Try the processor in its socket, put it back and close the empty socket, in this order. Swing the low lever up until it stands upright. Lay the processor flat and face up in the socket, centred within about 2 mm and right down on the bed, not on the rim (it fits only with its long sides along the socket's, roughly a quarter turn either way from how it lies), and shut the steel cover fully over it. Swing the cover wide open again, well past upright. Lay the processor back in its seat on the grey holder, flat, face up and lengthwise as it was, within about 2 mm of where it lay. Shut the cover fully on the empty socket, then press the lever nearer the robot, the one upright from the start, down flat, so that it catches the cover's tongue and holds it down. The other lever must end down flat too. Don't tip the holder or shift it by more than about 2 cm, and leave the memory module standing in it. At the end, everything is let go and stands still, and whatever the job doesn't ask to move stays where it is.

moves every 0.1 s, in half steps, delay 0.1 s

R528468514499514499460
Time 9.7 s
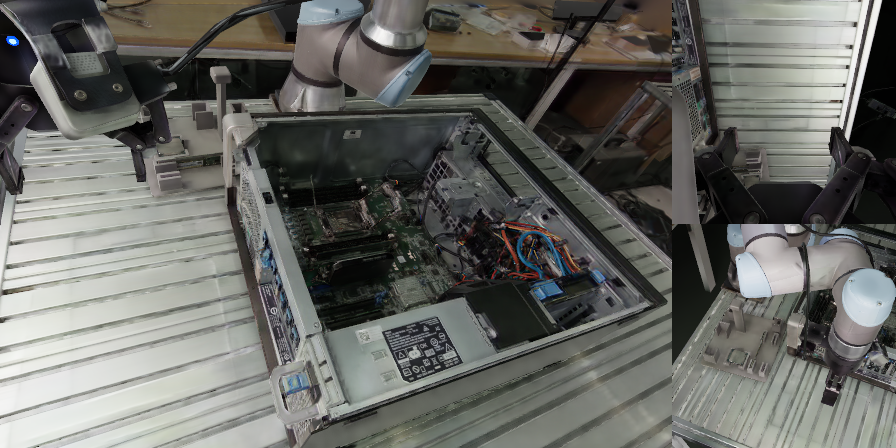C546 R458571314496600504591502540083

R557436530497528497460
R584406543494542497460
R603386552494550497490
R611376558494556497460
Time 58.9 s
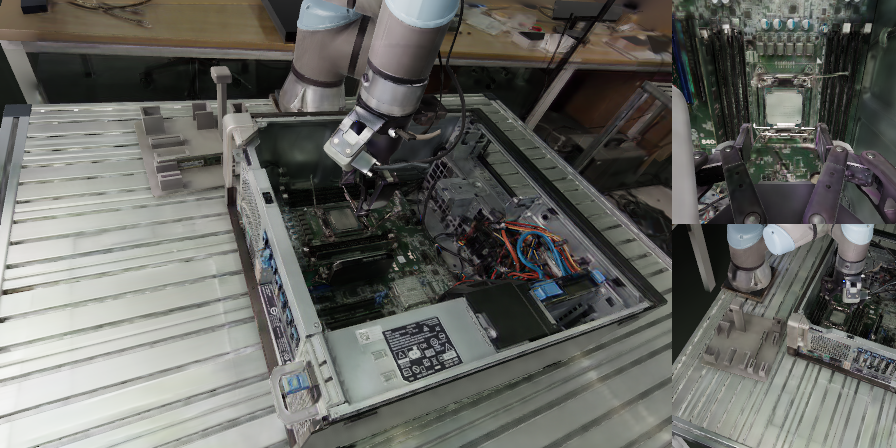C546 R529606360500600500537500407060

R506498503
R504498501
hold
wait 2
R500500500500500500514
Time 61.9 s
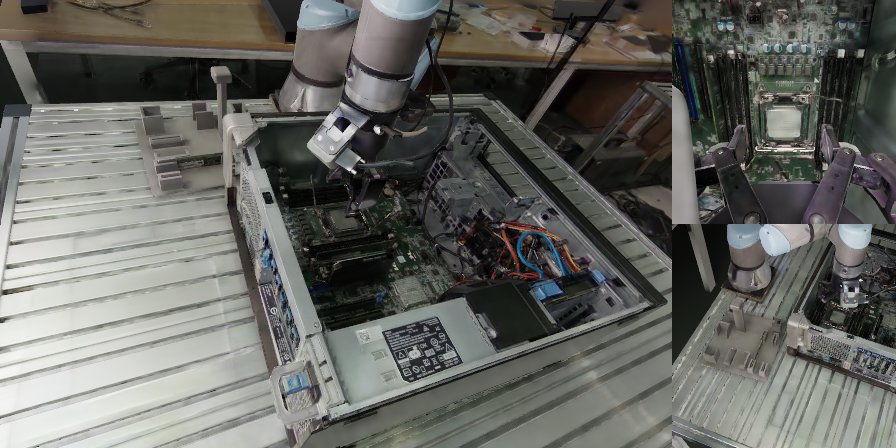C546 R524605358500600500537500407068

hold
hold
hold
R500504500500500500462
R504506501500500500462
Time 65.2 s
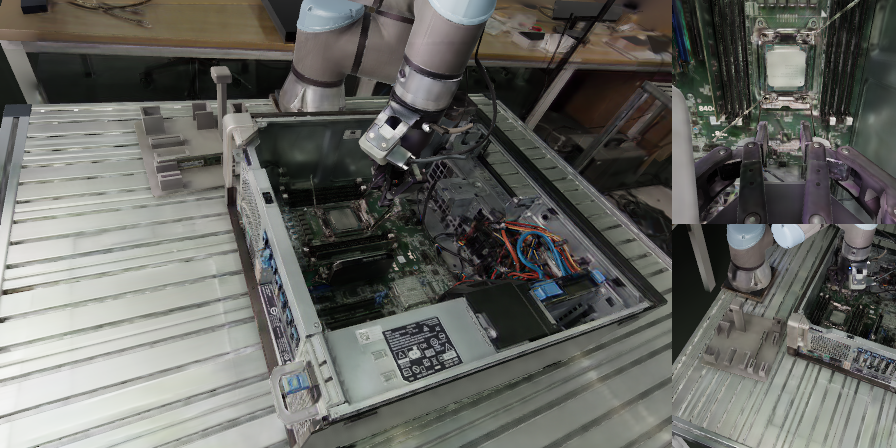C546 R540604364500600500537500407031

R507504504
R507506504
R509506506
R509506506
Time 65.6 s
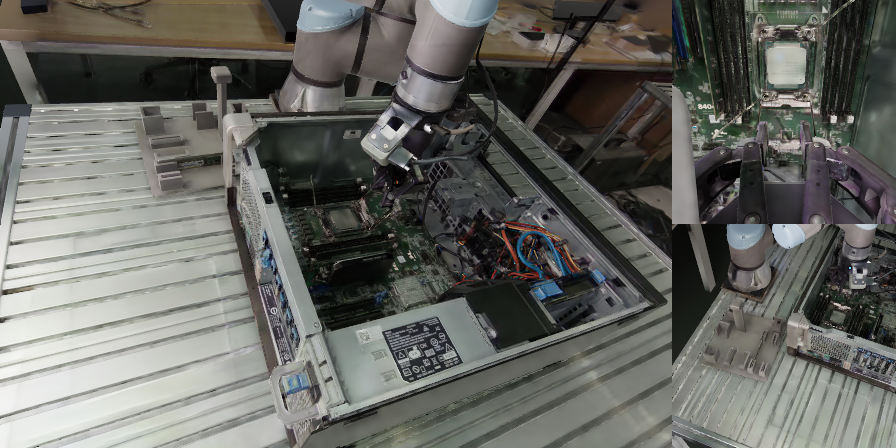C546 R541605364500600500537500407031

R509504506
R506504506
R504502504
hold
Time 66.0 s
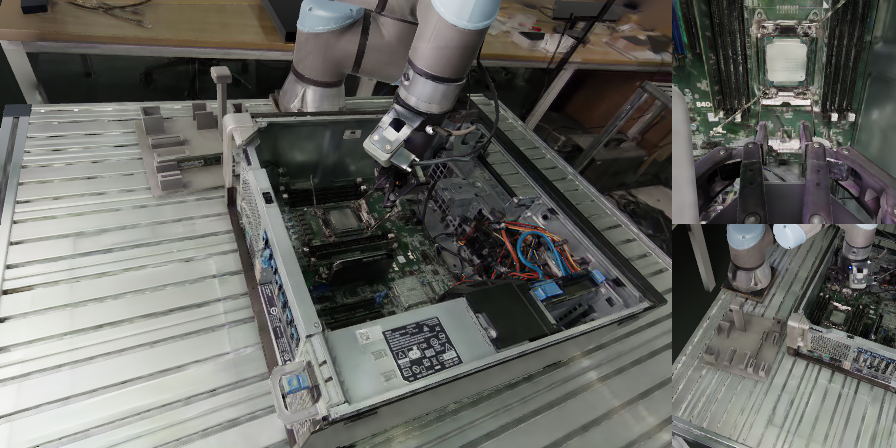C546 R542605364500600500537500407031

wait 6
R470520485
R415554467
R385570458
R398562465
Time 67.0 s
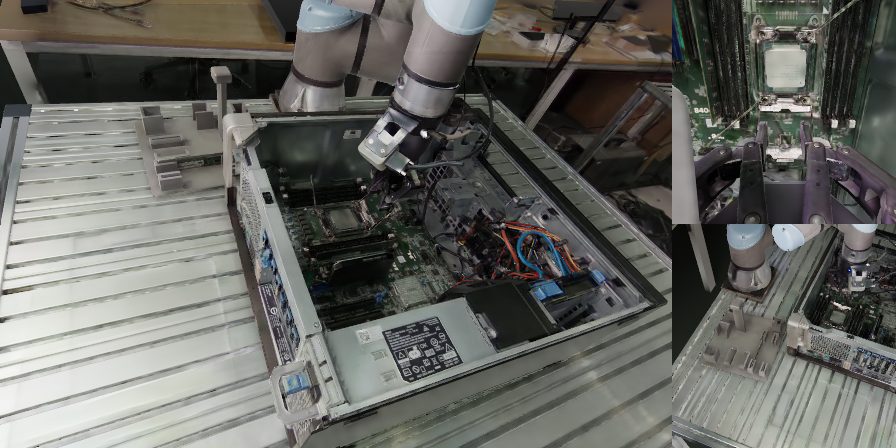C546 R537609362500600500537500407031

R428544477
R459526488
R479514493
R490506496
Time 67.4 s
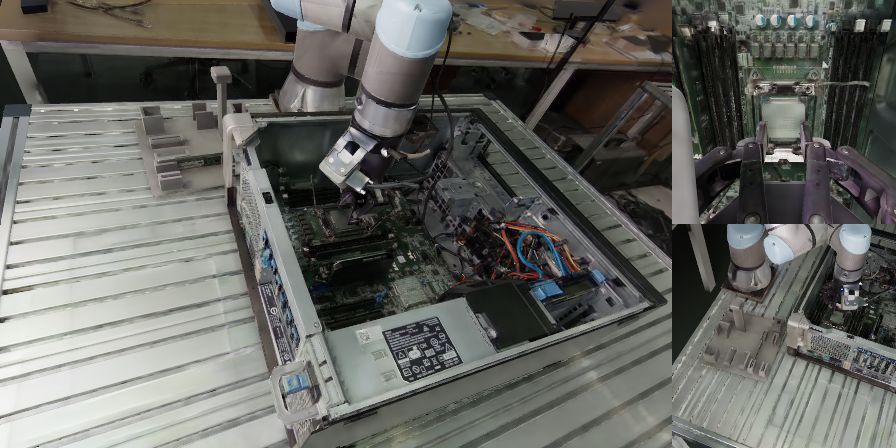C546 R529614360500600500537500407031

R494502497
hold
hold
hold
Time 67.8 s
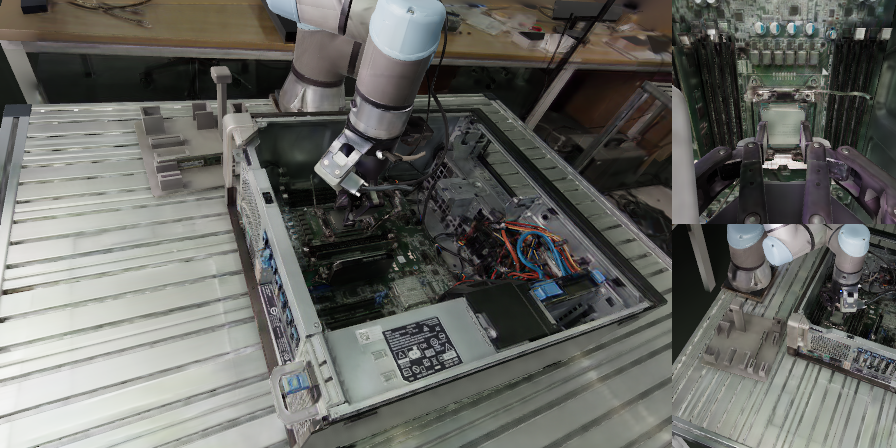C546 R528614359500600500537500407031

hold
hold
R501502501500500500522
R501504501500500500522
R501506501500500500522
